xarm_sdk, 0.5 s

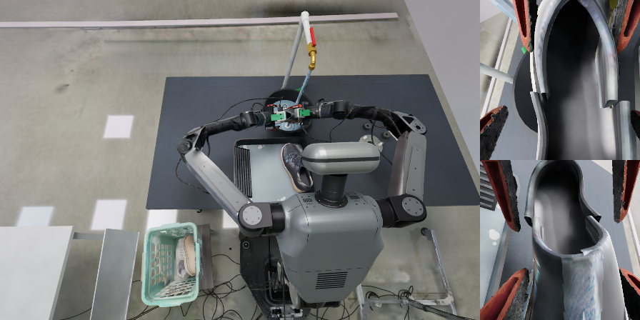R 507 -2 254, 30 77 -56, 88 1 48, 60. L 509 70 243, 44 -66 -60, -85 -9 -52, 91. Camera -67 288 1166, 36 -2 -93, -6 -100 0
right.set_servo_cartesian([507.2, -1.8, 253.8, 139.5, -42.0, 120.5])
right.set_gripper_position(556)
left.set_servo_cartesian([509.2, 69.9, 243.1, -139.2, -37.1, -111.6])
left.set_gripper_position(846)

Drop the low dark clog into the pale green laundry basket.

right.set_servo_cartesian([507.2, -1.7, 253.8, 139.4, -42.0, 120.5])
right.set_gripper_position(193)
left.set_servo_cartesian([511.9, 64.1, 235.6, -139.6, -37.4, -111.3])
left.set_gripper_position(850)
